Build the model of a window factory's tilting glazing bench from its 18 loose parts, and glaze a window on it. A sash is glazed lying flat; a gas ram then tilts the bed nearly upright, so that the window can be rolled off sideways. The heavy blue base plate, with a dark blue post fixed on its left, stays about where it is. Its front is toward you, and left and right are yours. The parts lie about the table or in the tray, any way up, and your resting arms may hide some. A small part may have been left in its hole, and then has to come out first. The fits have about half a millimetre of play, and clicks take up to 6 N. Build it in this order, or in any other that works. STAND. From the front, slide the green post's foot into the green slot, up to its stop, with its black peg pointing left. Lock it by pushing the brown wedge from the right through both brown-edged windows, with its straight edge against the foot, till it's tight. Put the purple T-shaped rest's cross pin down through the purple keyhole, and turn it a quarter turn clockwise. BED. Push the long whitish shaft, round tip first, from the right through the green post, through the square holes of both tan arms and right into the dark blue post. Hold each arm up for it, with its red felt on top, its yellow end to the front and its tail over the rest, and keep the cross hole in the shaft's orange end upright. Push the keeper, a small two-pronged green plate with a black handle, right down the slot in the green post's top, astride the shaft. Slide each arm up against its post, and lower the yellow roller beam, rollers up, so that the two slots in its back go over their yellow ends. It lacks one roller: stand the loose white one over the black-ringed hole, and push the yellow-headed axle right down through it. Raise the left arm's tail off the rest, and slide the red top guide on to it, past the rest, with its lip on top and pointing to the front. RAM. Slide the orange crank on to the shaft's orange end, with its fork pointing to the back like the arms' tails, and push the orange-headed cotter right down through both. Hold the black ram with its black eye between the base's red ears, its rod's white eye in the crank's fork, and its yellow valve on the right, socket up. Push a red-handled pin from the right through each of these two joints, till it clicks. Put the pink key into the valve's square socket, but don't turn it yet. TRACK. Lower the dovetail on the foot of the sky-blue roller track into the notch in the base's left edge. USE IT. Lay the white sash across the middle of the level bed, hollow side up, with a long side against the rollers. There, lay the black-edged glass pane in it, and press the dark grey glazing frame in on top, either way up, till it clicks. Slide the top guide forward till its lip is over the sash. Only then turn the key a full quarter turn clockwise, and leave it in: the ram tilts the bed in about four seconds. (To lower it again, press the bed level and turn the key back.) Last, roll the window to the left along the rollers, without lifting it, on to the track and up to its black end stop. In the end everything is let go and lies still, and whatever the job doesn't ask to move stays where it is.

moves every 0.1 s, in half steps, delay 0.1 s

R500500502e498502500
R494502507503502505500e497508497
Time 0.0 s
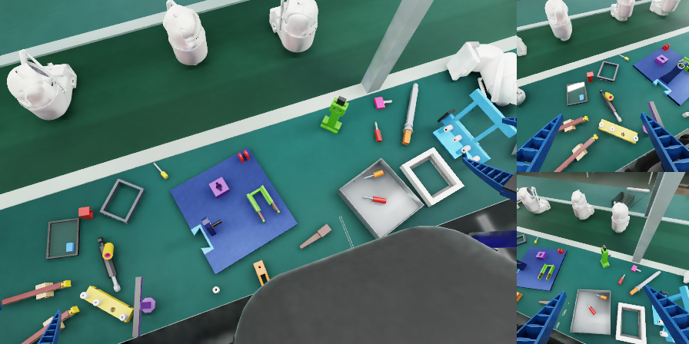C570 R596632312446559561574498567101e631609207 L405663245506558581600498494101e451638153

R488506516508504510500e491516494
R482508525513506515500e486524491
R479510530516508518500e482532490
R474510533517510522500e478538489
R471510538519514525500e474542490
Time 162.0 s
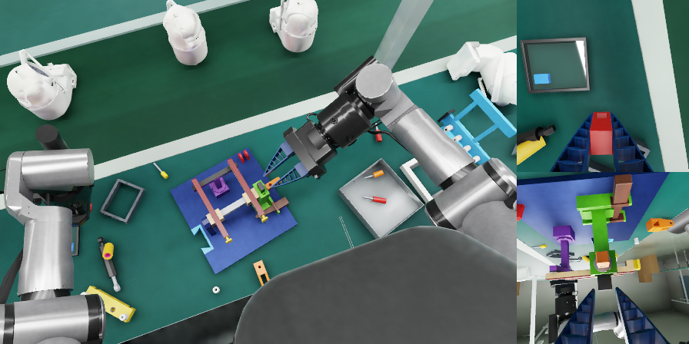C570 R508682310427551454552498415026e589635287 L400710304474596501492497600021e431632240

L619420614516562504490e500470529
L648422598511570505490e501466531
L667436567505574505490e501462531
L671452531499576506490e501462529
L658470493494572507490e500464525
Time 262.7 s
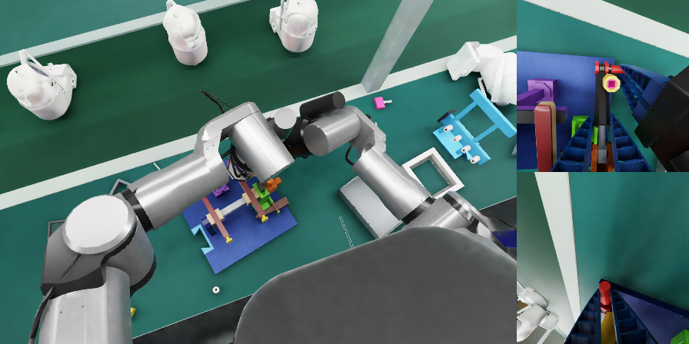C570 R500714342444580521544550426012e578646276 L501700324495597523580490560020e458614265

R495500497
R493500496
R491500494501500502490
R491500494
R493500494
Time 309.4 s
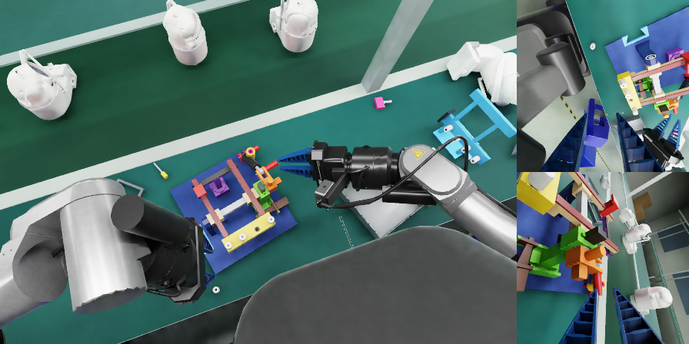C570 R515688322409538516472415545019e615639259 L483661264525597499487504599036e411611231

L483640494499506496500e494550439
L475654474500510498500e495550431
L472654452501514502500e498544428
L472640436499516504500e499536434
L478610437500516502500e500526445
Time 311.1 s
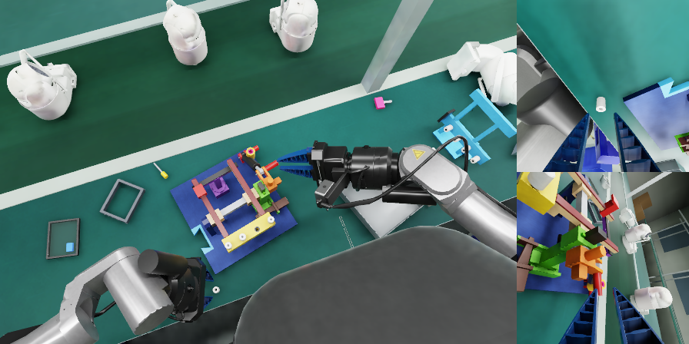C570 R515688322409538516472415545019e615639259 L477711254526597500500500600031e411627210

L507516497
L506520499
L507516497
L505514497
L506516499
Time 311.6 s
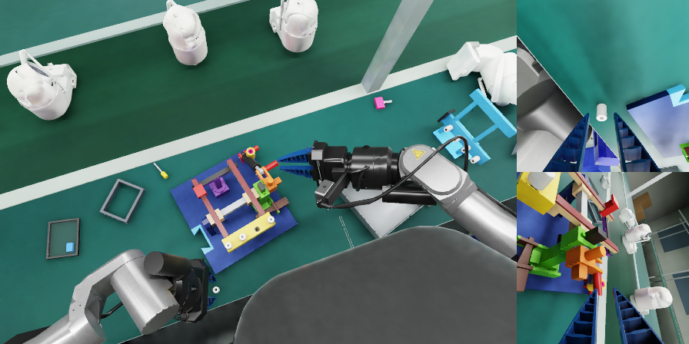C570 R515688322409538516472415545019e615639259 L478716254526597500499501600031e413630210

L507516497
L507514497
L505512497
L505506497
L502502499
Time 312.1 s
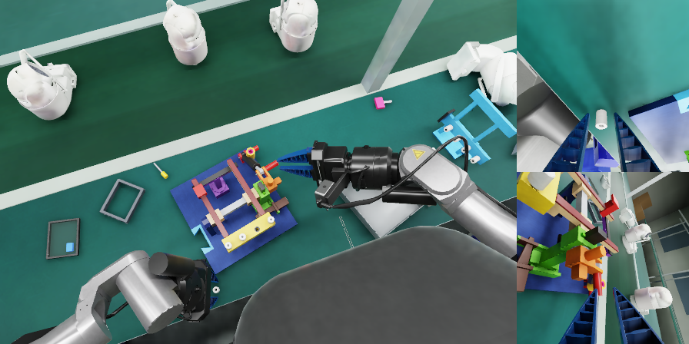C570 R515688322409538516472415545019e615639259 L479719254526597500499501600031e414631210

L502500499500500500469
L502500499500500500469
L502500499500500500482
L502500499500500500488
L502500499500500500488
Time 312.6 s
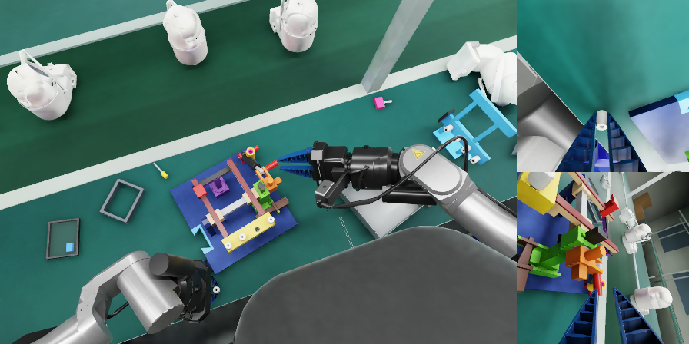C570 R515688322409538516472415545019e615639259 L479719254526597500499500600013e414631210

L502500500500500500488
L500488500
L498476500
L497470503
L497468505
L499480504
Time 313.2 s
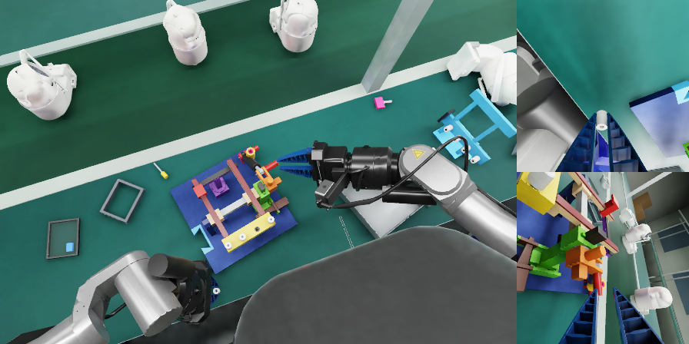C570 R515688322409538516472415545019e615639259 L480715253526597499499501600013e413630210

L499492504
hold
L497500503
L497500503
L497500503
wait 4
L504484511e498496508
L515444534499494496490e498490526
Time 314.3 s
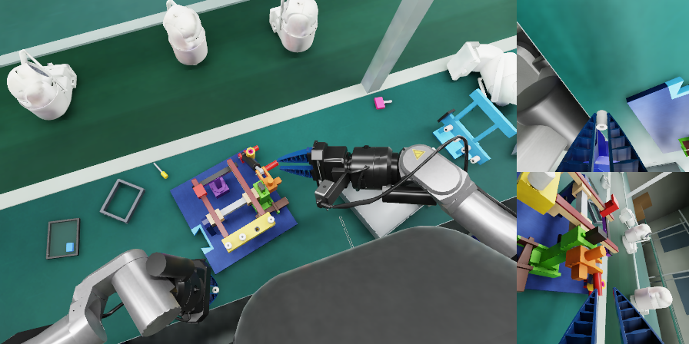C570 R515688322409538516472415545019e615639259 L479713254526597500498501600013e413629211

L530390556499490494490e499482547
L537346562501492494490e499472566
L538324550503498495490e501462574
L529324525506504499490e504456573
L516346504507508506490e506456565
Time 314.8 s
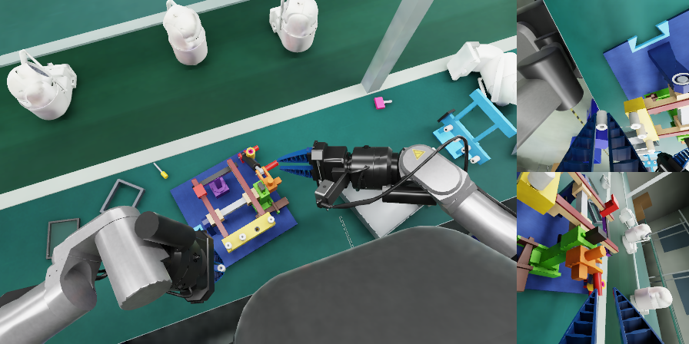C570 R515688322409538516472415545019e615639259 L486680264529596499492503600013e413623224

L504382491506508508490e507462551
L499428494507506506490e505474530
L500472498503504503490e502490511
L500494498
hold
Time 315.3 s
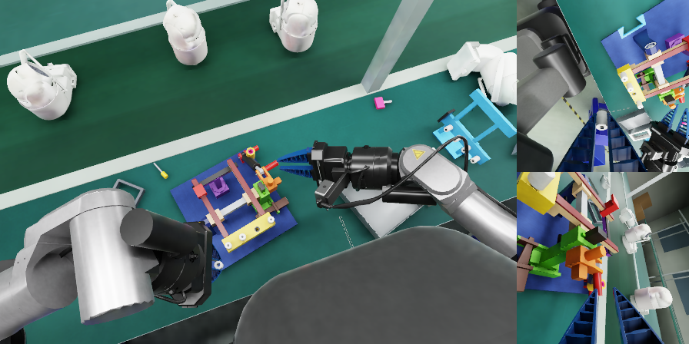C570 R515688322409538516472415545019e615639259 L486660263525597502496499600013e414616233

hold
hold
L510508510500500498490e505506505
L534530541499498496490e523520524
L558562571497496493490e547532544
L569592584498498500490e563538556
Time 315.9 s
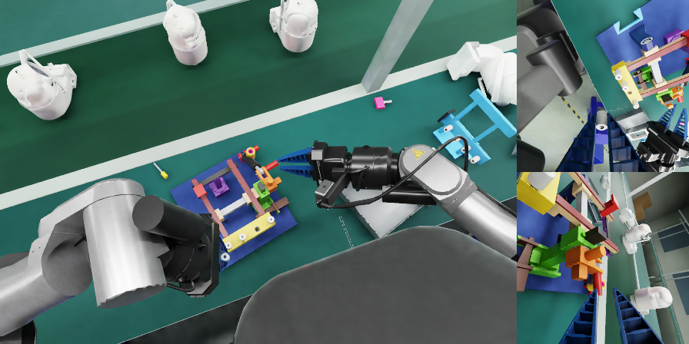C570 R515688322409538516472415545019e615639259 L491664269527596502495499600013e417618237

L564610578499502506490e573536556
L552604559502506511490e567528546
L529572533502504511490e545516529
L514532511e520506513
L503508503
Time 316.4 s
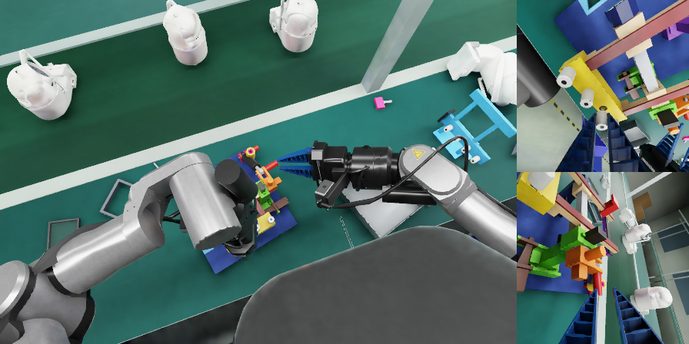C570 R515688322409538516472415545019e615639259 L502685284522598502497499600013e431625247

hold
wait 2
L502504500
L502506500
L500506500
L500508500
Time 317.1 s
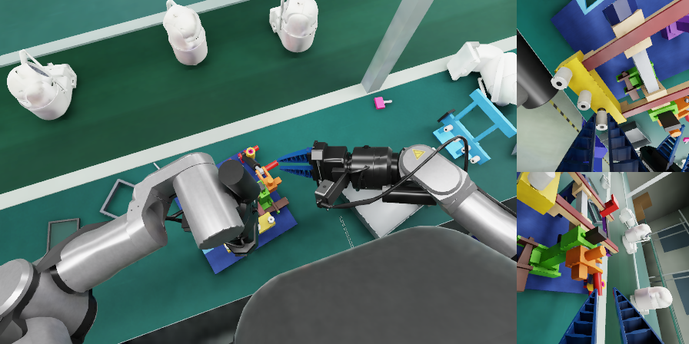C570 R515688322409538516472415545019e615639259 L503686284522598502497498600013e431625247

L500510500
L500508498
L500504498
hold
hold
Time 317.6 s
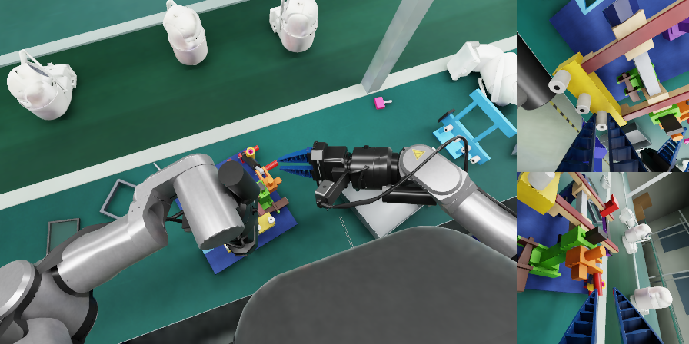C570 R515688322409538516472415545019e615639259 L503687285522598502497498600013e432626247

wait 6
L500500500500500500514
L500498500500500500507
L500498500500500500505
hold
L498486501
L494476501
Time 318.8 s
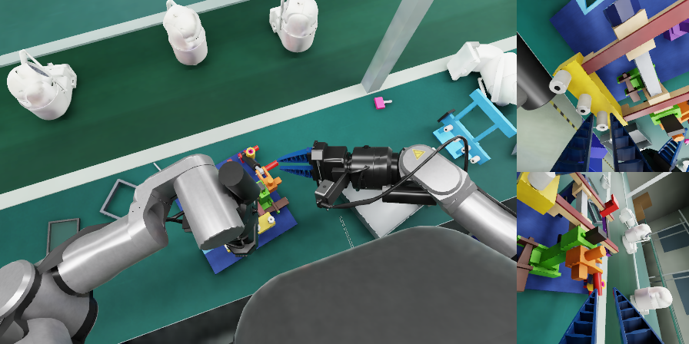C570 R515688322409538516472415545019e615639259 L503687284522598502497499600021e431625247

L491468502
L493470503
L497480503
L498492501e493486504
Le493488503
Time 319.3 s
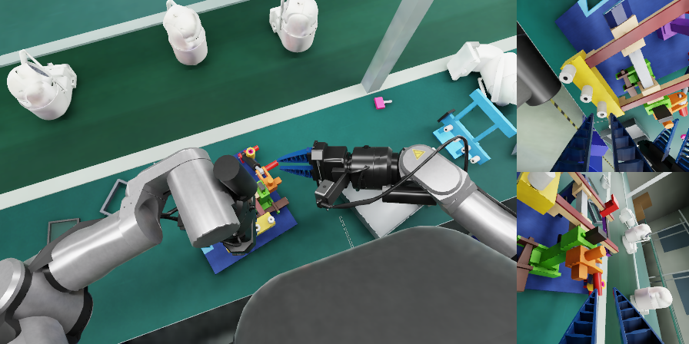C570 R515688322409538516472415545019e615639259 L502682284522598502497499600021e430623248

hold
hold
hold
L491496504503504503500e496494501
L467492517510514510500e487480501
L435484532518526519500e477462503
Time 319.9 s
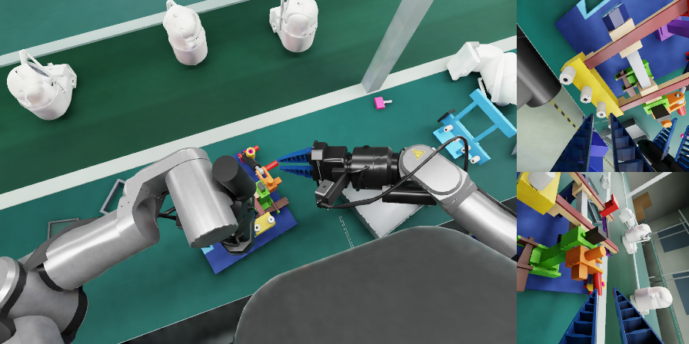C570 R515688322409538516472415545019e615639259 L500681285520598503500497600021e429620248

L408474544522536528500e467446501
L392462551525542534500e464436498
L387452552524544536500e463430493
L391446547522542536500e466432488
L402444541517536535500e472438487
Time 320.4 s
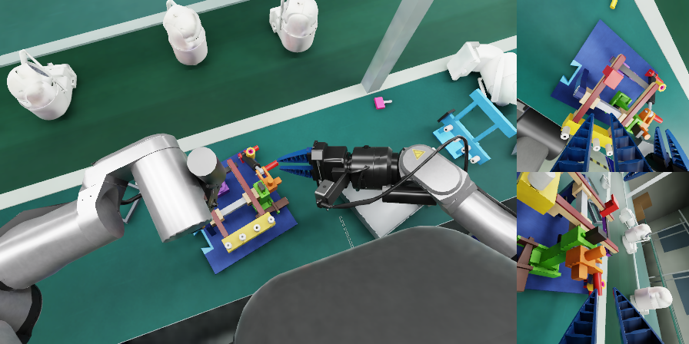C570 R515688322409538516472415545019e615639259 L476673296499598520538482591021e421607247

L423452530512528529500e480450489
L453468518508516518500e488468491
L478488505503506507500e493488494
L494498501
hold
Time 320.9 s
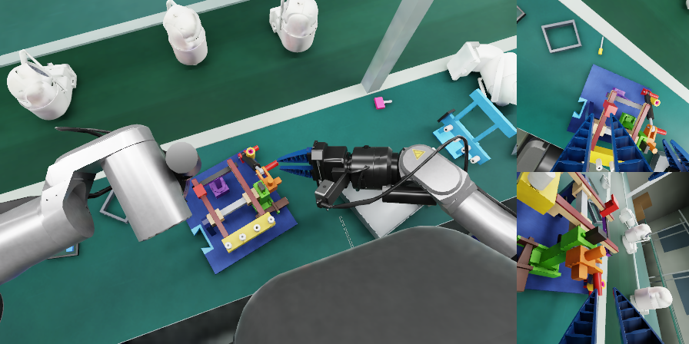C570 R515688322409538516472415545019e615639259 L463665301486595528556484581021e417599245

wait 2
L497508512e502508500
L493528537504504501500e509526506
L489556565507508504500e519552508
L476584579506508508500e529574509
L462610575504510511500e536586504
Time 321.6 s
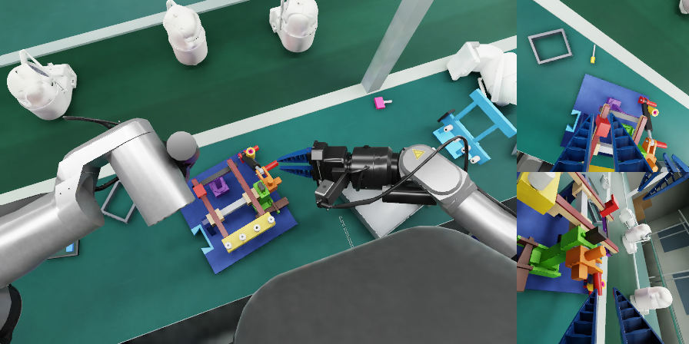C570 R515688322409538516472415545019e615639259 L460672311485593532560483578021e420605246

L449630560500512516500e542590497
L443638534495514521500e545588492
L446628510491514522500e544578488
L456604494491512521500e538560488
L473566492493508513500e525538491
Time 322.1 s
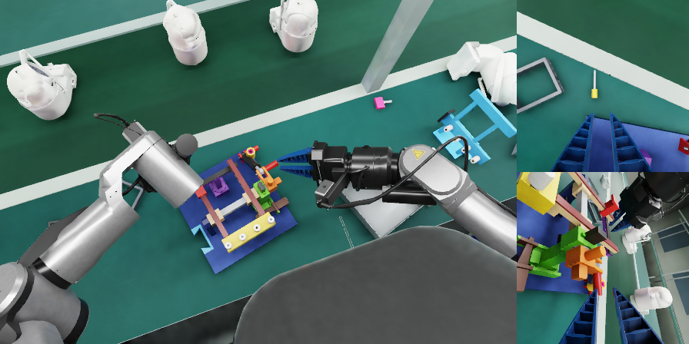C570 R515688322409538516472415545019e615639259 L447702322473590533572496569021e430625246

L491528494497504503500e511516496
L500506502
hold
hold
hold
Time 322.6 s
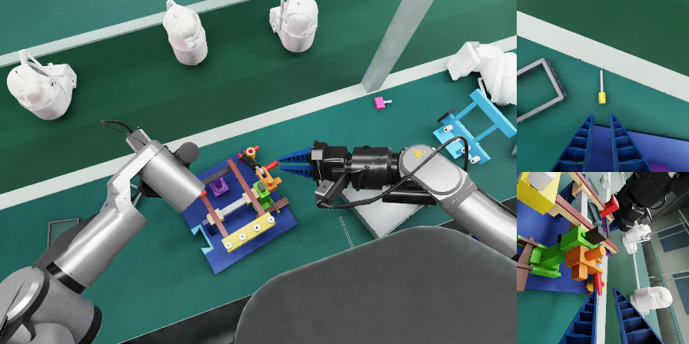C570 R515688322409538516472415545019e615639259 L445708321471590532574500567021e432629245

L497504503495500497507
L495508505490498491507
L496508509490498490505
L495508511490498490500
L496508509490498490500
L496508509490500490500
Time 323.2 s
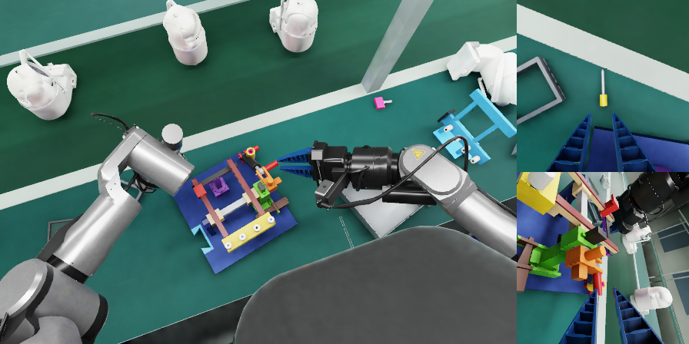C570 R515688322409538516472415545019e615639259 L443711322478595524573500568026e435628248

L496510509488500489500
L496508509488498489500
L498510510492498490500
L498516510496498493500
L499520506
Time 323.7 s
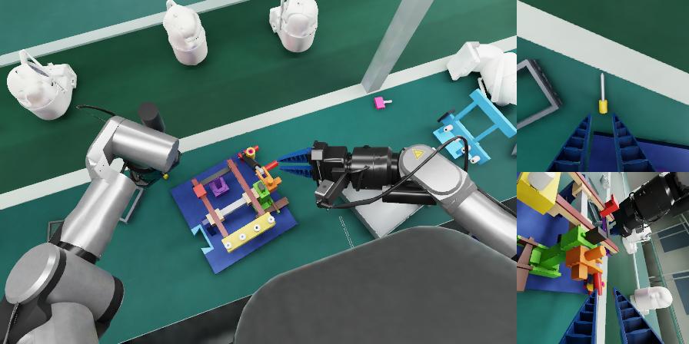C570 R515688322409538516472415545019e615639259 L442714324486598515573500568026e440626253

L501518504
L501516504
L501508502
L501508502
L501510504
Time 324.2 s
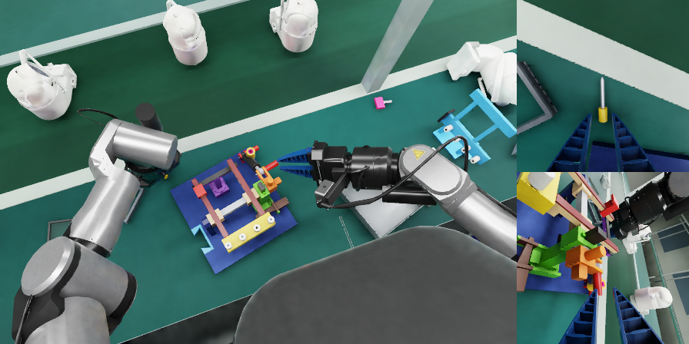C570 R515688322409538516472415545019e615639259 L441718325487598514573500568026e444626255

L501508502
hold
hold
L501498502500500500473
L501498502500500500473
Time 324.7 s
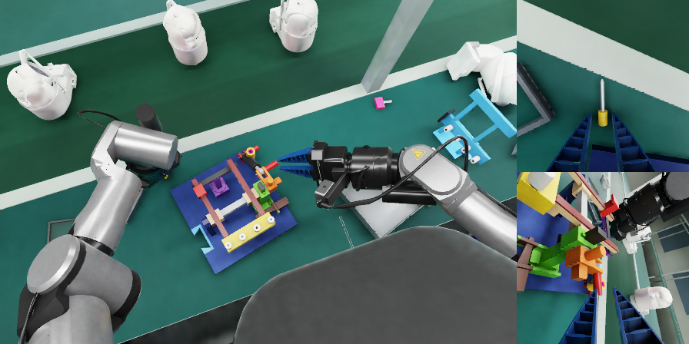C570 R515688322409538516472415545019e615639259 L441719325487598514573500569021e445626255

L502500500500500500485
L502500500500500500491
L502500500500500500491
L500500500500500500491
L500488500
L500476500
L498470500
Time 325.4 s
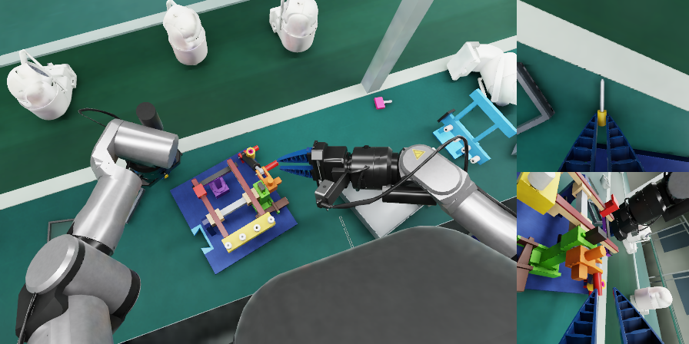C570 R515688322409538516472415545019e615639259 L442718325487598514573500569010e445626255

L499470498
L499482498
L498496500
hold
hold
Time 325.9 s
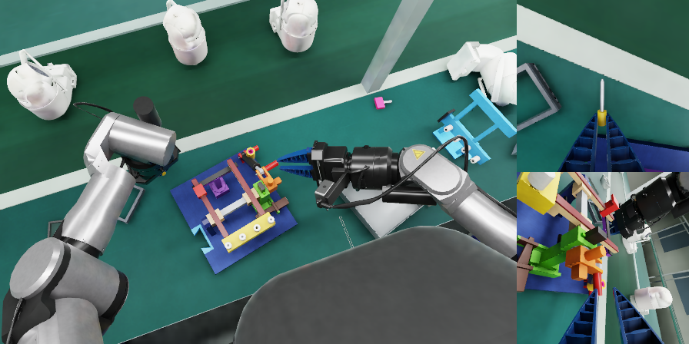C570 R515688322409538516472415545019e615639259 L442713325487598514573500569010e441624254

hold
hold
L506496499501498496491e495500497
L526482496500488484491e483498492
L549460493499474467491e470494487
L565432493500466455491e457490480
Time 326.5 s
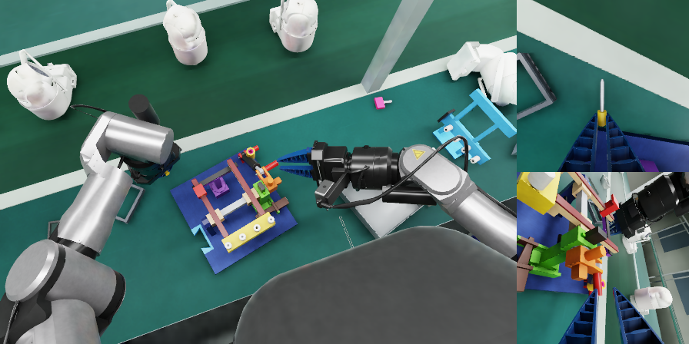C570 R515688322409538516472415545019e615639259 L446711325495599513568494573010e439624253

L575402488498462446491e447488471
L576372483497464442491e442486466
L571348475495468443491e441482462
L560336463492476447491e443480460
L547336449492484453491e448478459
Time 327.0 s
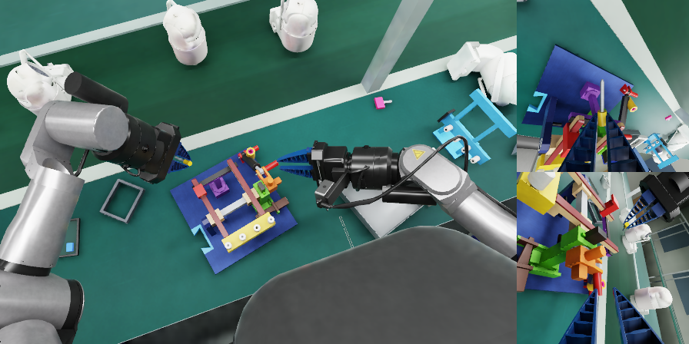C570 R515688322409538516472415545019e615639259 L466680320539591514532472591010e427620246

L533348438492490463491e452480458
L522374433492496473491e461482464
L513408443494500482491e471484473
L505448462496502491491e482490481
L500482484e492496492
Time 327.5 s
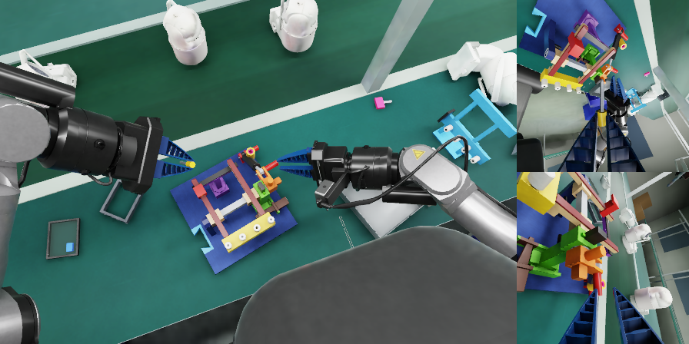C570 R515688322409538516472415545019e615639259 L473648306561578511518472594010e417616238

L499498496
hold
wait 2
L505508495499498498491e499508494
L520524486496498491491e504526484
L538546476492496482491e508550473
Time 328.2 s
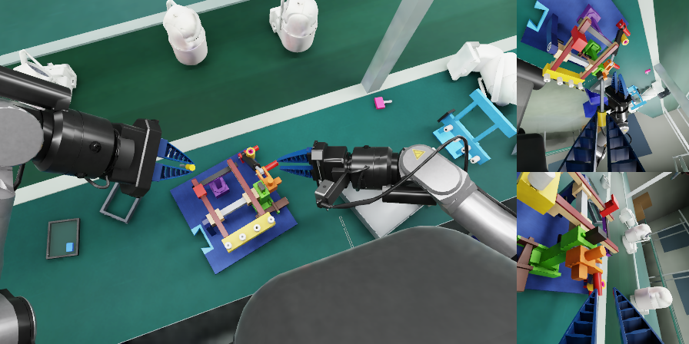C570 R515688322409538516472415545019e615639259 L474648304563577510518473595010e417617236

L557562466488492471491e516572458
L568568456486488464491e524586442
L574566447483484459491e533592428
L576558446483480457491e540590417
L571546449483476457491e546582408
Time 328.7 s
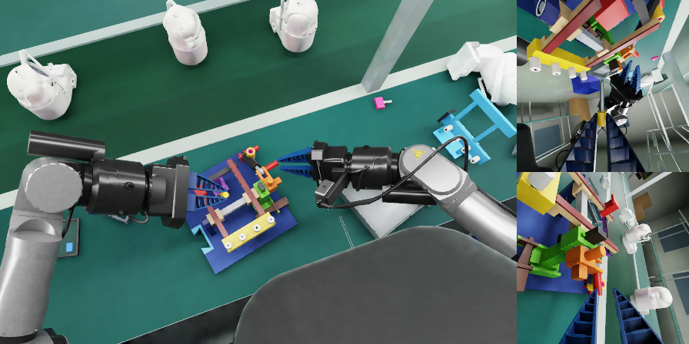C570 R515688322409538516472415545019e615639259 L490663294581557510501480598010e422635224

L560534454483472459491e551570405
L547524464484472461491e552556409
L535516471485474468491e547542421
L523510481489480477491e539528439
L513504489495486487491e525516463
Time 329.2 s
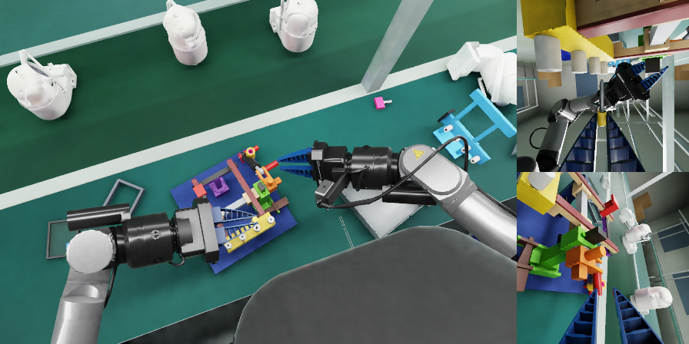C570 R515688322409538516472415545019e615639259 L503670285592532524476497597010e433650203

L503500497497494493491e510506484
hold
hold
hold
hold
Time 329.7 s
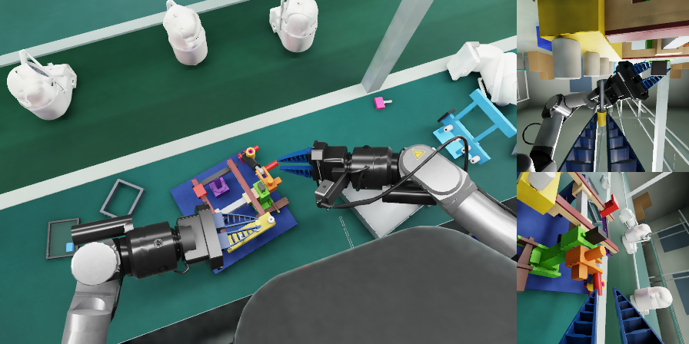C570 R515688322409538516472415545019e615639259 L503670284592528527471501596010e436651199

L500502500
L500506500
L502508500
L502506500
L502506499
L500508498
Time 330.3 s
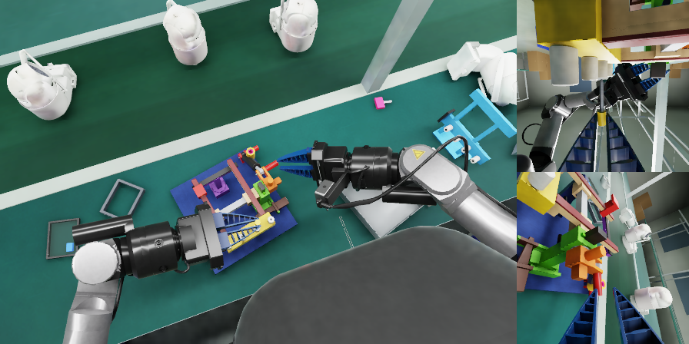C570 R515688322409538516472415545019e615639259 L503671285592528527471500596010e436652199

L500510498
L502510499
L502506499
L502504499
hold
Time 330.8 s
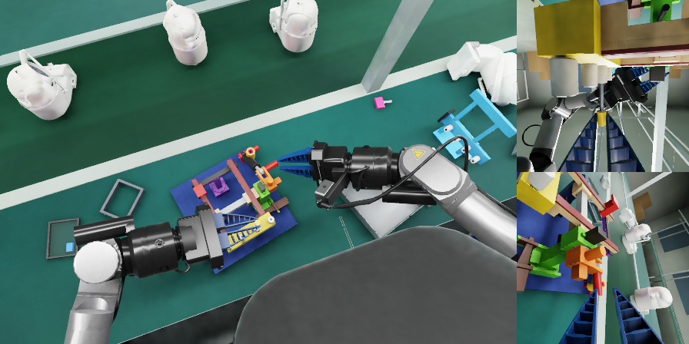C570 R515688322409538516472415545019e615639259 L503672285592528528471501596010e437652199

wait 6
L500504500
L500508500
L500508500
L500506500
L500506500
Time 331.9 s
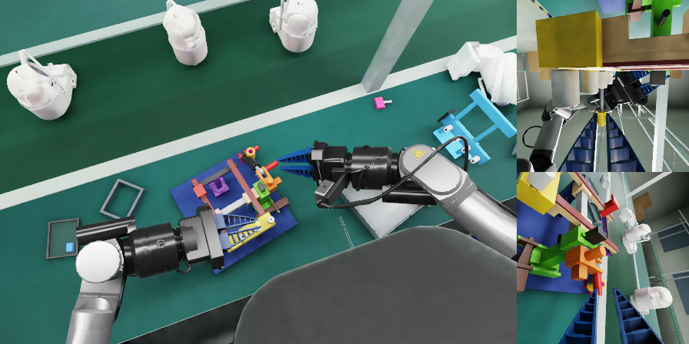C570 R515688322409538516472415545019e615639259 L504674285592528527471501596010e437652200

L500508498
L500506498
L500506500
L500508500
L500508500
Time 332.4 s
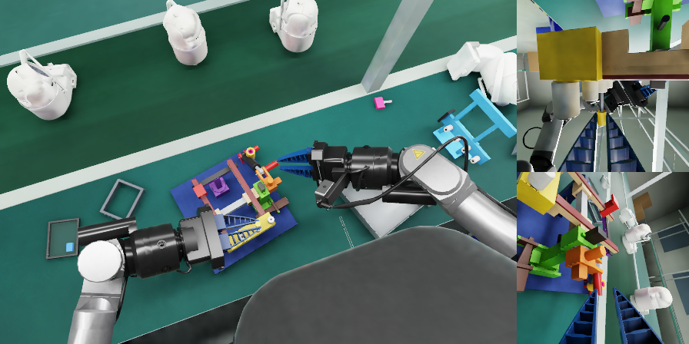C570 R515688322409538516472415545019e615639259 L504675285592528527471500596010e437652200

L500506500
L500506500
L500508500
L500508500
L500506498
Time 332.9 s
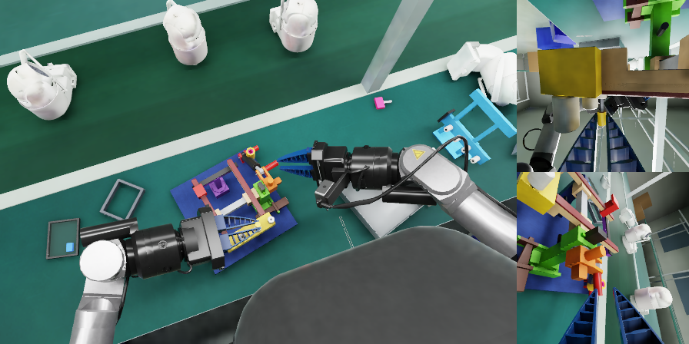C570 R515688322409538516472415545019e615639259 L503677285592528527471500596010e438652200

hold
hold
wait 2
L500504498
L500506500
L500508500
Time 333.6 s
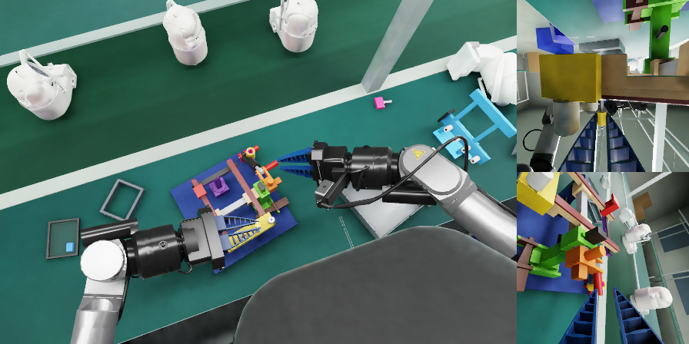C570 R515688322409538516472415545019e615639259 L503678285592528527471500596010e438653200

L500508500
L500506500
hold
L500504500
L500506500
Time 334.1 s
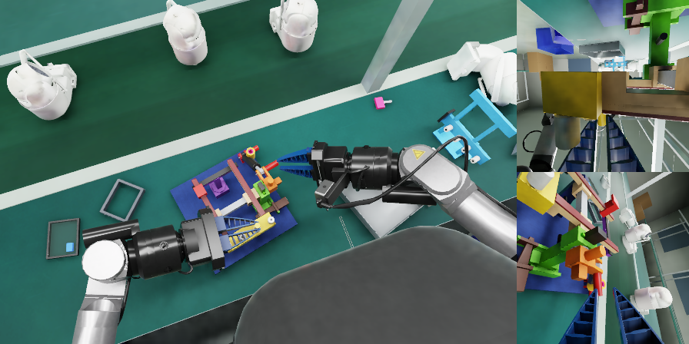C570 R515688322409538516472415545019e615639259 L503680285592528527471501596010e439653200

L502506500
L502506500
L500506500
L500504500
hold
